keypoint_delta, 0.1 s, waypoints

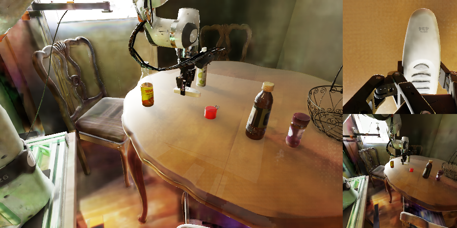R 65 428 844, 0 100 0, -53 0 -85, 49. Camera 481, 0 55 83, 100 0 0

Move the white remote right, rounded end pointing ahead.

R499477490470500468529499530
